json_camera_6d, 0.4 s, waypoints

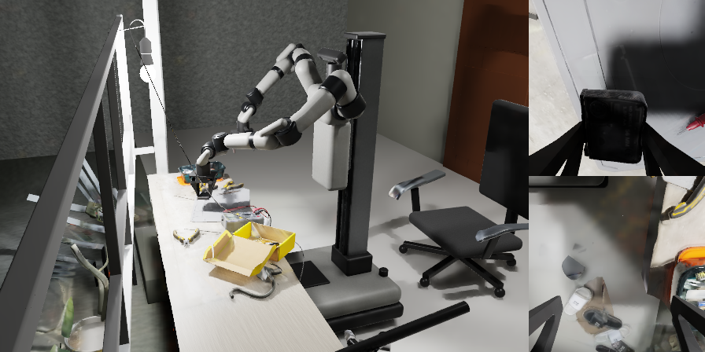R -94 -122 2307, 2 94 33, -94 13 -32, 89. L -240 74 2003, 0 94 35, 99 6 -15, 46. Camera 816, 0 -94 -34
{"right": {"position": [-0.094, -0.122, 2.307], "rotation": [0.346, 0.306, -0.887, -0.938, 0.132, -0.321], "gripper": 0.089}, "left": {"position": [-0.240, 0.074, 2.003], "rotation": [0.165, -0.347, 0.923, 0.986, 0.063, -0.153], "gripper": 0.046}}

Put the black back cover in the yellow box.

{"right": {"position": [-0.094, -0.122, 2.307], "rotation": [0.346, 0.306, -0.887, -0.938, 0.133, -0.320], "gripper": 0.089}, "left": {"position": [-0.228, 0.047, 1.977], "rotation": [0.181, -0.344, 0.921, 0.984, 0.067, -0.168], "gripper": 0.035}}
